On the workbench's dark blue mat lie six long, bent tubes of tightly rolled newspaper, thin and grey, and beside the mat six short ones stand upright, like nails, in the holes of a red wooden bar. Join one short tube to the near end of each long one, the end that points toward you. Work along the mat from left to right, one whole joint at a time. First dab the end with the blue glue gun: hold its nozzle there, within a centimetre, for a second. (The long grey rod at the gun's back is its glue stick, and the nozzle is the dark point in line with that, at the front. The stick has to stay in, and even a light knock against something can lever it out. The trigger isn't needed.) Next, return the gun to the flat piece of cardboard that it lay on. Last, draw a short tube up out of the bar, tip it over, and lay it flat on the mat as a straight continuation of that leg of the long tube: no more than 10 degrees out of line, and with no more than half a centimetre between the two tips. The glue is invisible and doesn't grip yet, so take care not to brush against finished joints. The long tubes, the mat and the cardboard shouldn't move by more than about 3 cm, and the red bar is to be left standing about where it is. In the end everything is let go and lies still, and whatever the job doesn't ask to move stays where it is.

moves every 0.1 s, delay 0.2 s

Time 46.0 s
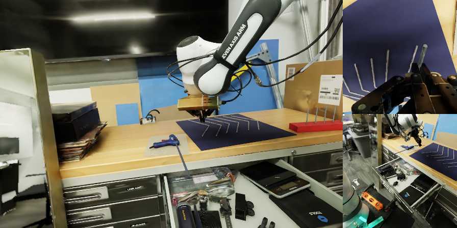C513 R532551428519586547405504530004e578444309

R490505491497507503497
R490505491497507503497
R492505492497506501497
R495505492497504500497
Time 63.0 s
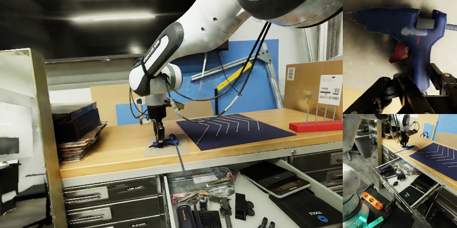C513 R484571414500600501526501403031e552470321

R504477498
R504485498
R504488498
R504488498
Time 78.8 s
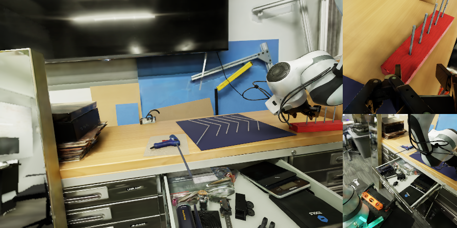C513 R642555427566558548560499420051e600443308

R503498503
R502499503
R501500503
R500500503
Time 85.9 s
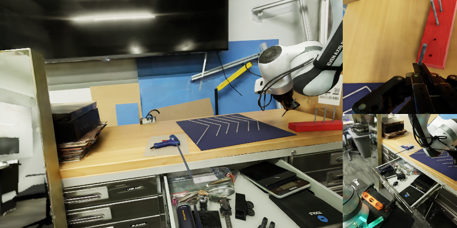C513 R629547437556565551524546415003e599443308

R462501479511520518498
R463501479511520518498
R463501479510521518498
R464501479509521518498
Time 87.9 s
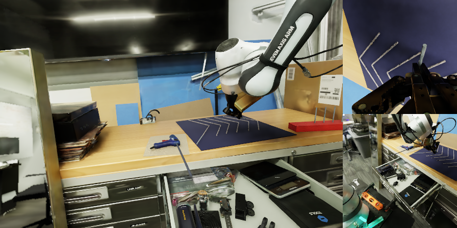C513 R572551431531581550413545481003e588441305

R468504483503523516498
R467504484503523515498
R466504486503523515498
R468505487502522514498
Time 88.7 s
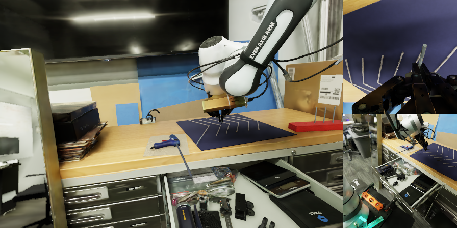C513 R551552427522585549403513521003e584441305

R486506491498511505498
R489505491498509504498
R491505491497508503498
R491505491497508503498
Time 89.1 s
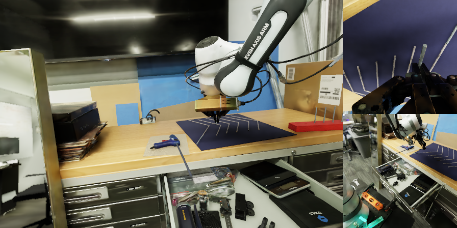C513 R547552426520585548405505531003e583442305

R490505491498508503498
R490505491498508503498
R493505491497506502498
R496504491497505500498
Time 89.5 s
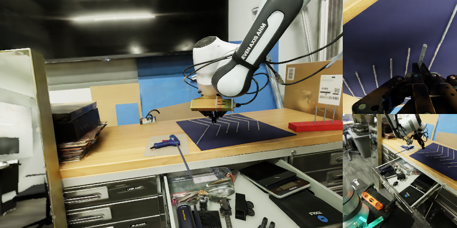C513 R544552426519586548407500536003e583442306

R498504492497504499498
R499504492497503499498
R500504492496503499498
R500504492496503499498
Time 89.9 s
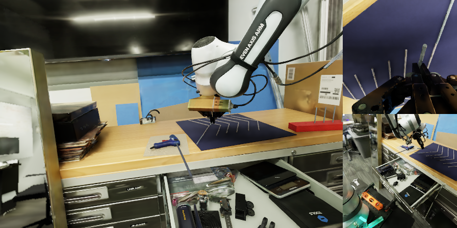C513 R543553426518586548408498539003e582442306

R500503493497502499498
R499502495
R500501497
hold
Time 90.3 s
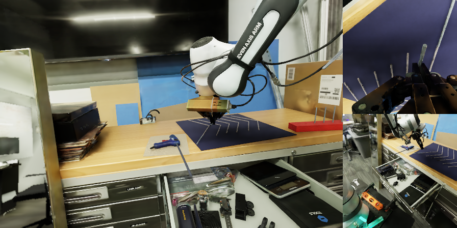C513 R543553424519587546409499541003e582442306

R502500500
R502499500
hold
hold
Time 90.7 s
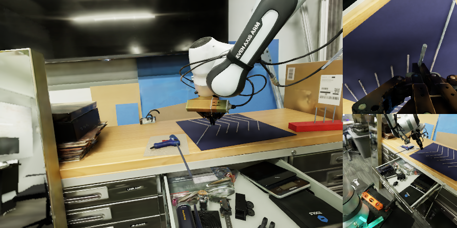C513 R542554424520587545409499541003e582442306

hold
hold
hold
hold
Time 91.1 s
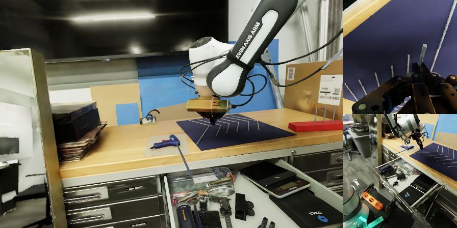C513 R543554424520587545409500541003e582442306

hold
R501512499
R502524499500499500498
R502524499
R501529499500498500498
R500529499
R499528499502498501498
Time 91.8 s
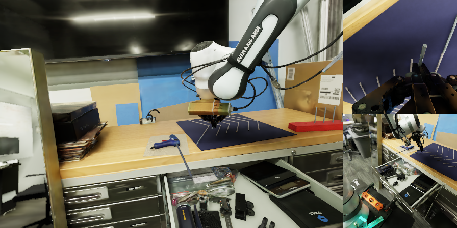C513 R544559424520588543409501540003e582443308

R498525499
R497522499
R497518498
R496516499
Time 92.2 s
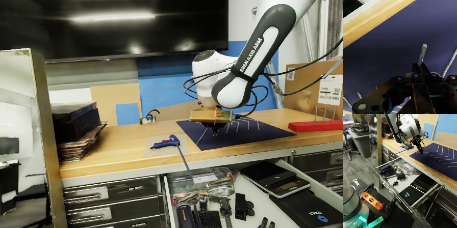C513 R545565424520588543408502539003e581445311

R497514500
R497513502
R497511503
R497509505
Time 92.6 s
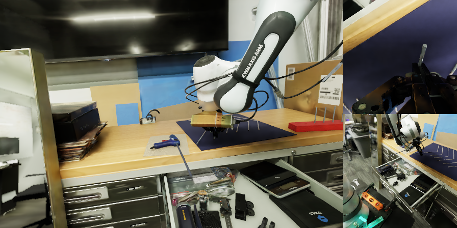C513 R545568423520588543408502539003e581447312

R497508507
R497506507
R496506506
R495505505
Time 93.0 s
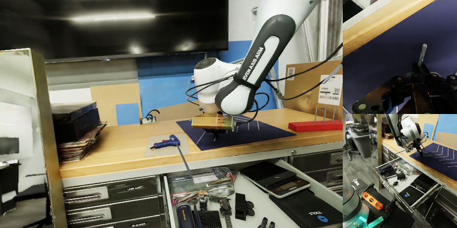C513 R546570424520588543408502539003e581447313

R495505504
R495504504
R495504504
R496504503
R497503502
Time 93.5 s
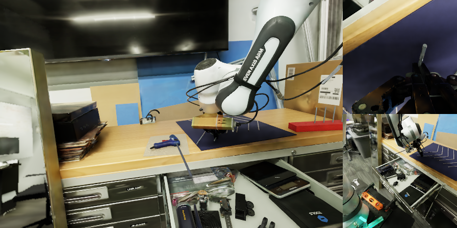C513 R546570424520588544408501539003e581448314

R498502501
hold
hold
hold
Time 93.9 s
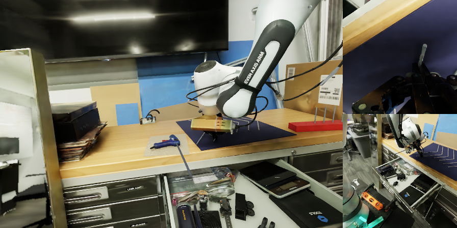C513 R545571425519587545408500539003e581448315

hold
R501500500499500500514
hold
hold
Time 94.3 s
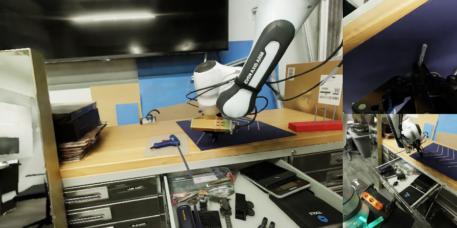C513 R545571425519587545408500539003e581449315

R501500499499499500493
R501500499499499500490
R501500499499499500492
hold
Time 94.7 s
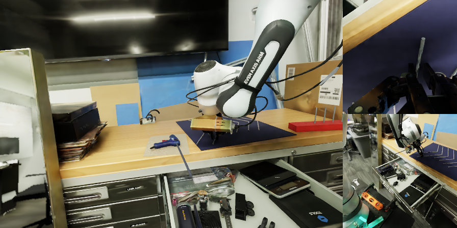C513 R545571425519587545408500539010e581449315

hold
hold
hold
hold
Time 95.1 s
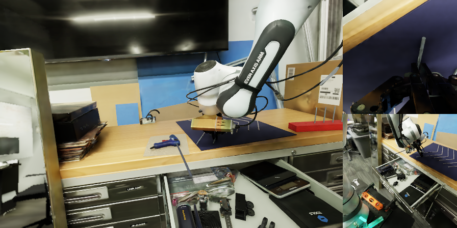C513 R545571425519587545408500538006e581449315

R498500499
R498500499
R499499499500500500514
R499499499
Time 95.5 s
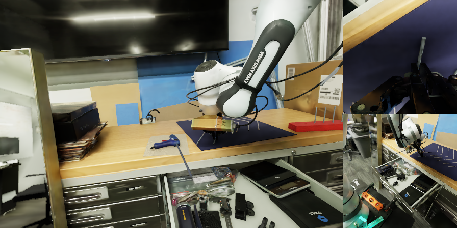C513 R545571425519588545408500538006e581449315

R500491499
R500484499500501500492
R501470500500501500530
R503458500501501499533
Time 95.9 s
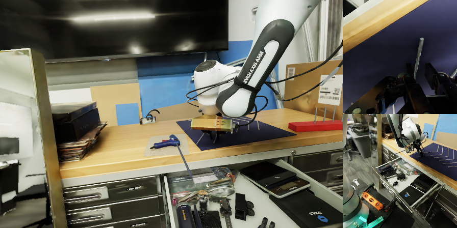C513 R544571425518588544408500538018e581448314

R505453498501501498537
R506453496500501497527
R506467494500501497518
R506481492499501497510
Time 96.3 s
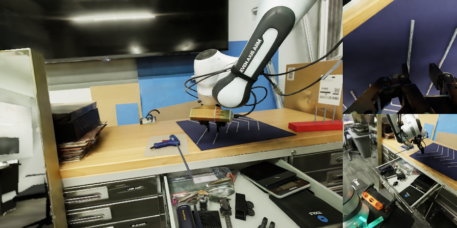C513 R544561427516588545407498538036e582446311

R507492492
R507498491
R507499492
R506498492
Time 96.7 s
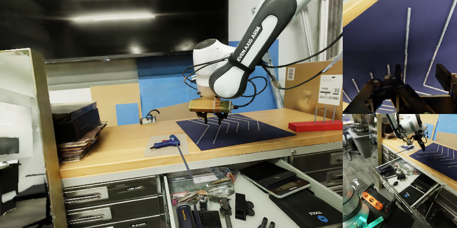C513 R543555427516588545407498538051e582443308

R505497493
R503496495
R502497496
R501498498
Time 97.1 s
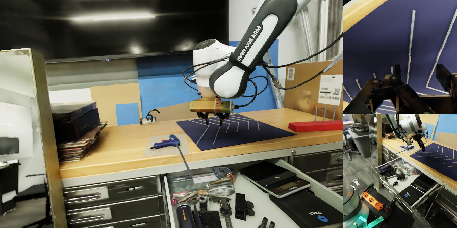C513 R545555426518588544408500538051e583443307

hold
hold
hold
hold
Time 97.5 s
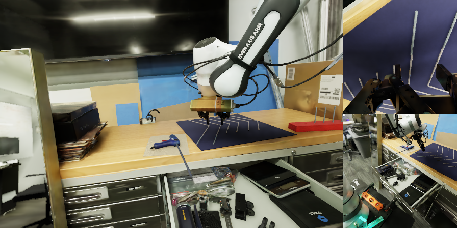C513 R545555425519588544408501539051e583442306

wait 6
Re500501501
R499501502500499500500e499501502
R497501503499497499500e499502503
R496501504498495497500e498503504
R494500505497492496500e496504505
R492500507496490495500e495505507
R490500509495488494500e493507509
R489501512494487493500e492508511
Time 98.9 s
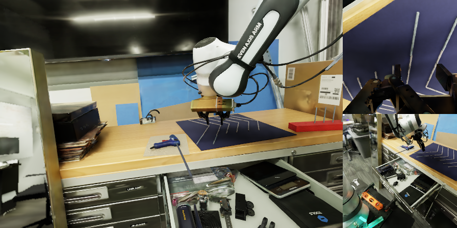C513 R545555424519588543406503534051e582442306

R487502513494485492500e491510513
R486503514493483492500e490511514
R484504513492481491500e489512515
R483504513491480491500e488513515
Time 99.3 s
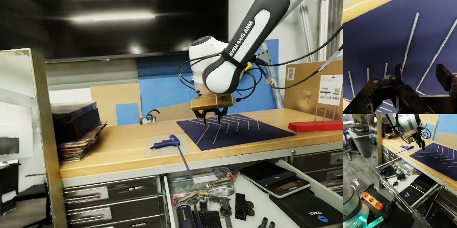C513 R542554425518590541403511521051e581443307

R482503513491479491500e487513515
R480503513491477491500e486514515
R479504512490476491500e486515515
R477505511490474491500e485516515
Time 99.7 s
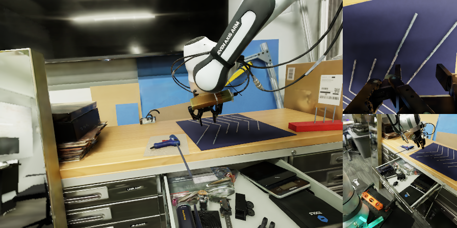C513 R537554426518592536402519500051e578445310

R476505511489473491500e484516515
R474505510489472491500e483517515
R473505509489471492500e482518515
R471505508489470493500e482518514
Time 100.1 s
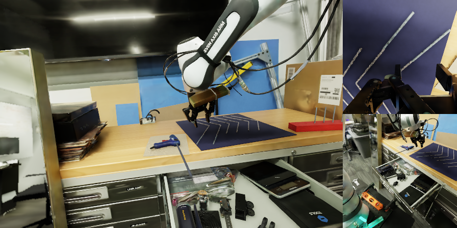C513 R530555427517594530407525472051e575448312

R470505507489470494500e481518513
R470505505489469494500e481519513
R469505504490469495500e480519512
R468506503490468496500e480519512
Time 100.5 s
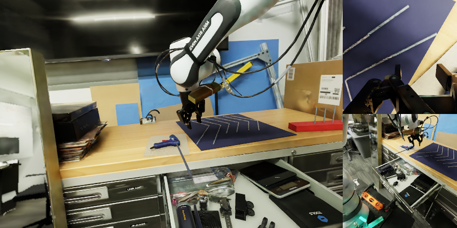C513 R522556426514596523422525443051e571451315

R468506502490468496500e480519511
R468505502491468497500e480520511
R467505501492469498500e480520510
R467504500492469498500e481519509
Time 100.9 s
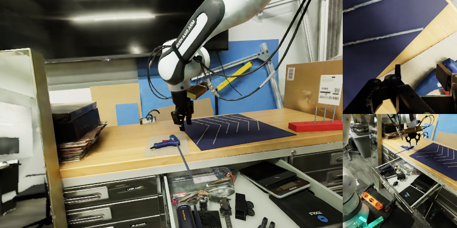C513 R512557423510598516446519418051e566454316

R468504499493470499500e481519508
R469504499493471499500e481519508
R471504499494472500500e482519507
R472504499495474500500e483518507
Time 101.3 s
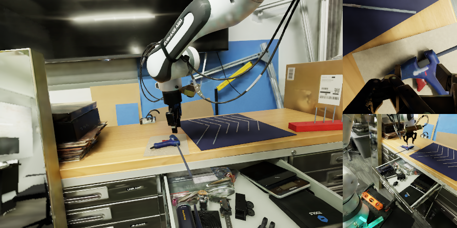C513 R502558419506599509475511404051e562458317

R474503500495476501500e484518506
R476503500496477501500e485517505
R478503500497479501500e486516505
R480503501498482501500e487515504
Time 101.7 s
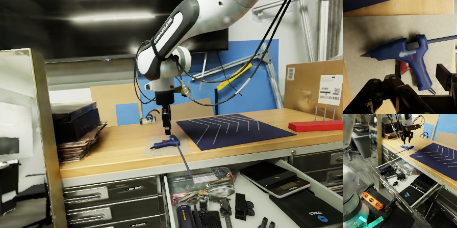C513 R493558416503600504501504400051e558461318

R483503501498484501500e488514504
R486503503498487500500e489513504
R490503504499490500500e491512504
R493503506500493500500e493510504
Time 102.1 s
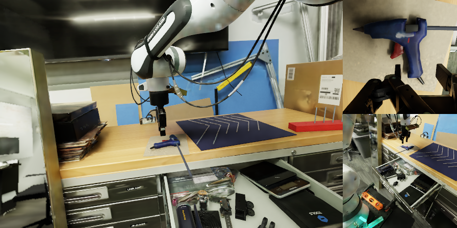C513 R487558413500600500520500402051e556463318

R497503508501496499500e495509504
R499502508
R500502508
R500502508
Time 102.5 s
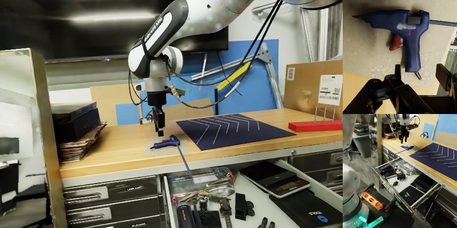C513 R485558412499600499526499404051e555464318

R500503508
R501503507
R501502506
R501501504
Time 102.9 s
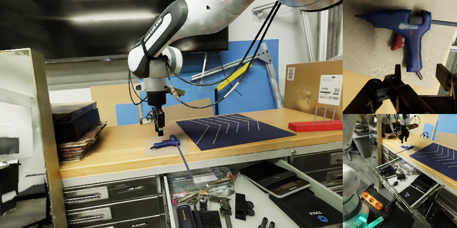C513 R485558413499600499527499404051e554465319

R501500502
hold
R502499500
R502499500
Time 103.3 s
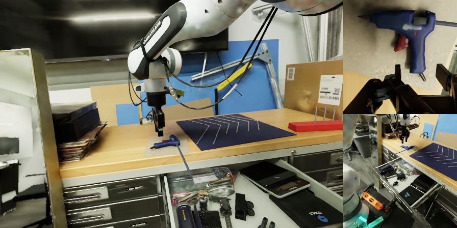C513 R485559414500600500527500404051e554466319

R502499500
hold
hold
hold
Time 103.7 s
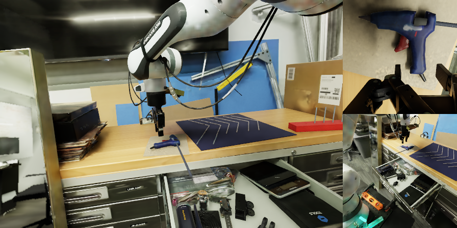C513 R485559414500600500527500404051e553466319

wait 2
R501509497
R501519495
R501529494500499500500
R500535495
R498533498
R498527499
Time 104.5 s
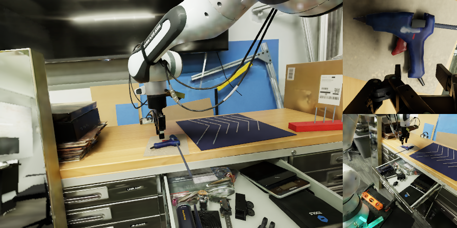C513 R486563413501600499528499404051e553467320

R497520500
R497516501
R497511501
R498508501
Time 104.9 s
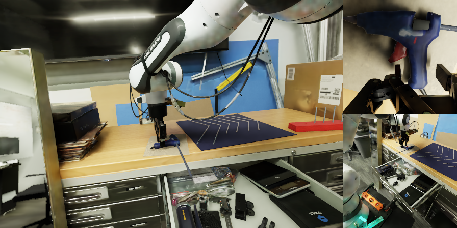C513 R486570413502600499528498404051e552469321

R498506501
R498504501
R498504501501500502460
R498504501501500502460
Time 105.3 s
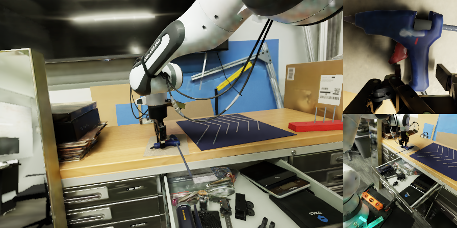C513 R486571413502600499528498404051e552469321

R499504500501500502460
R499503499501500501462
R499502499500500501469
R499502499500500501469
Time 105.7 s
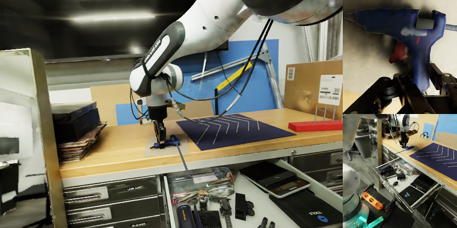C513 R485572413501600500528499404031e552469321

R500502499500500501470
R500502499
R499502499
R500502499
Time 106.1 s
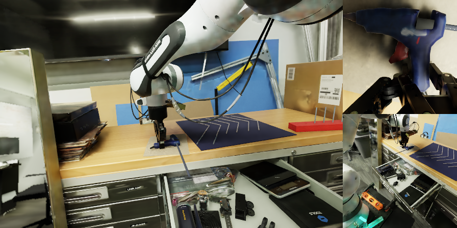C513 R485572413501600500528500404031e552469321

R500502499
R500492499
R500482499
R500470499
R500457499
R500459498
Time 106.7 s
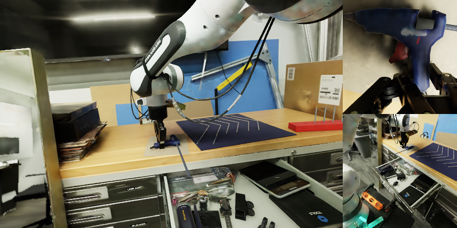C513 R485572413500600501528501404031e552468320

R502467497
R503477497
R503485497
R503487496497500499490
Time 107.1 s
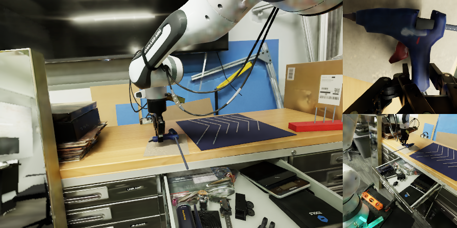C513 R484565414499600502528502404031e553466319

R502488498
R500490499
R499494500
R499498500
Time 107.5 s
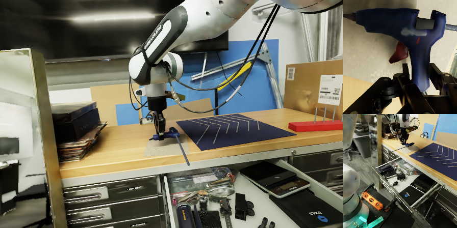C513 R485562413500600500528500404031e554465319

hold
R499502500
R499502500
R499502500
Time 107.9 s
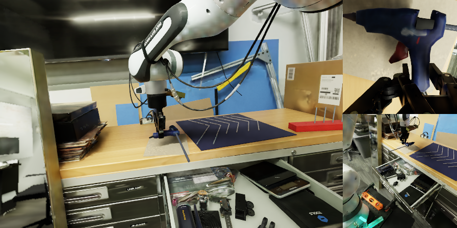C513 R485561413500600500528500404031e554465319

R499502500
R499502501
R499502501
R500502501
R500502501
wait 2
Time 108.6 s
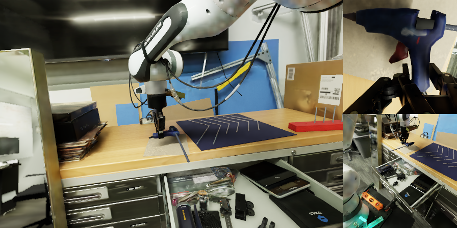C513 R485561413500600499528499404031e554465319

R511499501499500500490
R523497501497500499490
R536495500494500499490
R546493498492500499490
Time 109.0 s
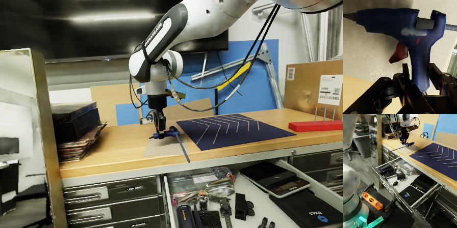C513 R486561413500600499528499404031e555465319

R548491496492500499490
R549489494492500499490
R549488491492500498490
R549488489492500498490
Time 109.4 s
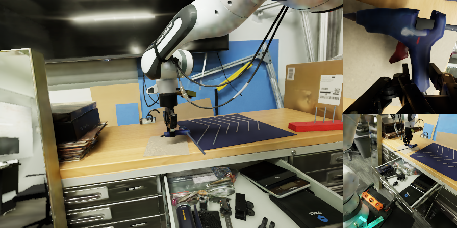C513 R498561415501600492528492404031e559464321

R550489488492500498490
R551489488491500499490
R552489488491500499490
R553489489491500498490
